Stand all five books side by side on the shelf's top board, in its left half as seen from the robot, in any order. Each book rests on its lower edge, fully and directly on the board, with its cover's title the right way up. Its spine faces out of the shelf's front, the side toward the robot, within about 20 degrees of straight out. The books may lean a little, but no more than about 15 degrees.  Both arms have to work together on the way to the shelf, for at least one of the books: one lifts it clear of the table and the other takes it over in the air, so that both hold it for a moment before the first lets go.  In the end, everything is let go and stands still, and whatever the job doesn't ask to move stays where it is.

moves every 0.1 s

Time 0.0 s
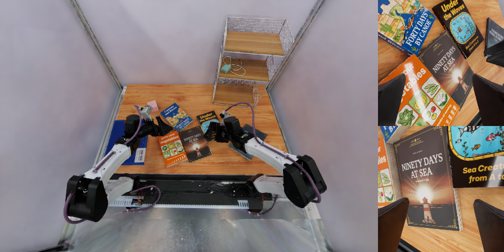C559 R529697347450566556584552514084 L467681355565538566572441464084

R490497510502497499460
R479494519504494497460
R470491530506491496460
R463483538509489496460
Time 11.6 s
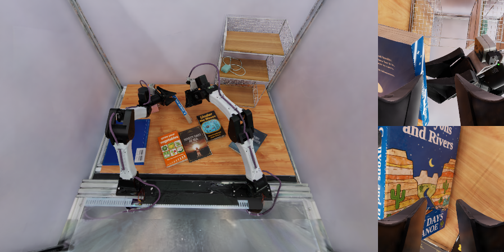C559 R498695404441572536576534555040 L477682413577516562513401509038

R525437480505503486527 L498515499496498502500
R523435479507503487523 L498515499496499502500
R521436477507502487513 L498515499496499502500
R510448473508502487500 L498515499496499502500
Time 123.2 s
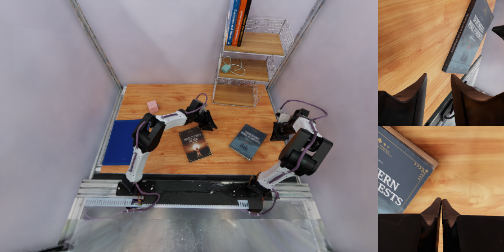C559 R621708345491594533598514488000 L538704365579560511561420497027

R493529502
R495523508
R494521510
R489515512
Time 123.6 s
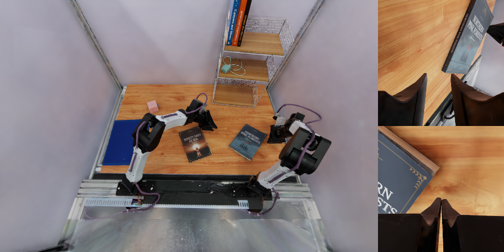C559 R620714346491593534598514489000 L538704365579560511560420497027

R486510514
R478506515
R472505516
R465505514498502502500
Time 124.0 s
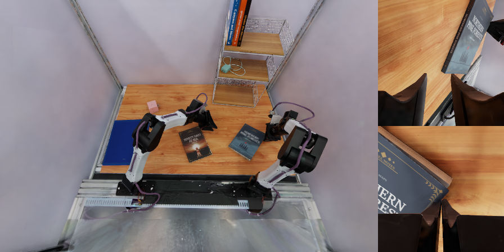C559 R615715350491593535599513490000 L538704365579560511560420497027

R462504513498502502500
R459503511498503503500
R458502511499503503500
R458500510499503502500
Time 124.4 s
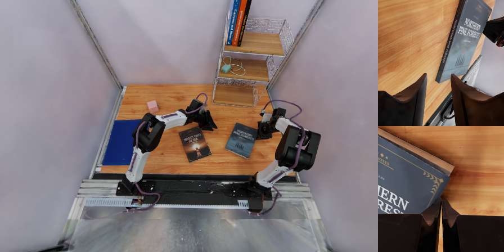C559 R605716353490594533599514491000 L538704365579560511560420497027

R458499509500503502500
R457498508501503502500
R457498506501503502500
R457498505500504503500
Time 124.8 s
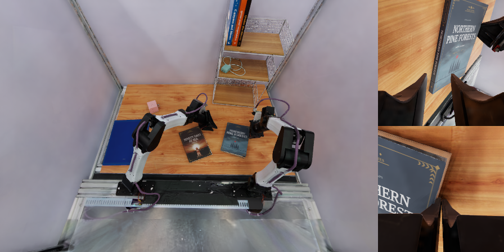C559 R592716356489594533598515491000 L538704365579560511560420497027

R457498504500504503500
R457498503500504503500
R458498502501503502500
R463498501501503502500
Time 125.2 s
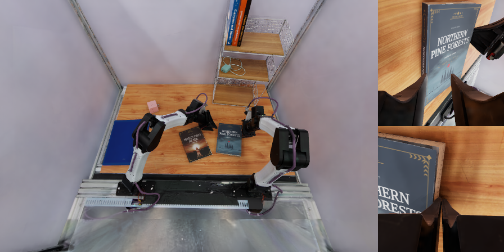C559 R580717357487593533598517491000 L538704365579560511560420497027

R469498500501503502500
R484495500500503502500
R495492500500503501500
R507485501500502505500
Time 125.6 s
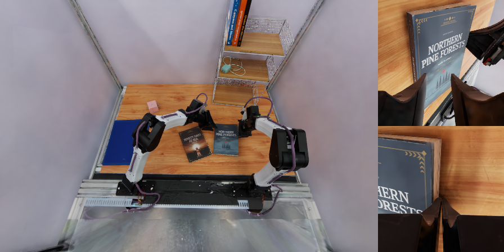C559 R576717357487593533598518490000 L538704365579560511560420497027

R513479503499501509500
R512479504500500509500
R511475510501498512500
R505478509500495515500 L500500501
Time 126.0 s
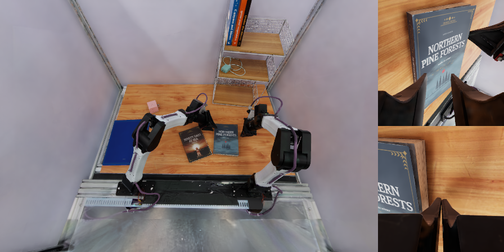C559 R581712357479592533596526486000 L538704365579560511560420497027

R503480508499494517500
R502486506499495514500
R499492502497495513500
R496493500497495512500
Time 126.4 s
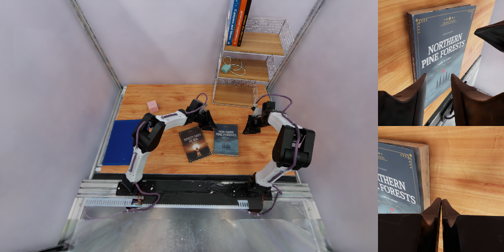C559 R583709359469589533592536488000 L538704365579560511560420497027

R498490504498495512500
R501490505499496511500
R501489504499496511500
R499490503498496511500 L500501500500501500500
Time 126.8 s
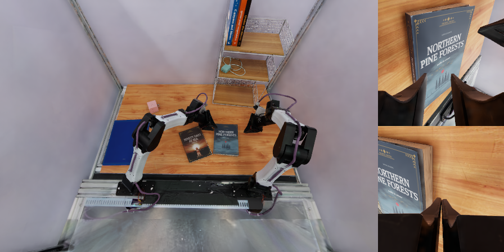C559 R585706361460586532589545490000 L538704365580560512560420497027

R497493502498497508500
R496495501499497506500
R495496500499498504500 L500502499
R496496501499498503500 L500503498
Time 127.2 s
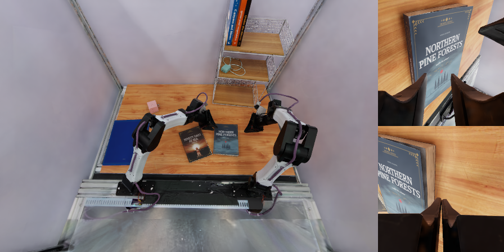C559 R585705360456584530587549491000 L538703365580559512560420497027

R496497501499499503500 L500503498
R497497502 L499504498
R498499502 L499504499
L498504499
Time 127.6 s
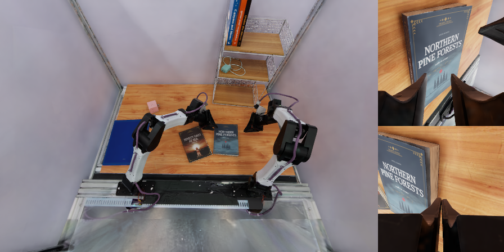C559 R584705361454584530586551491000 L539703365580559511559420497027

L499504499
L499504499
L499503499
L499503500
L500503500
L500503500
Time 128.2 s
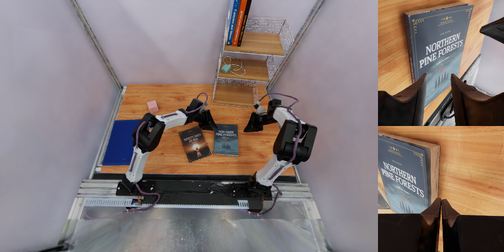C559 R584705361453583529586551491000 L538703365580559511560420496027

L500502500
hold
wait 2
R494509499 L499509501500502500500
R488518498500502500500 L499519502500505500500
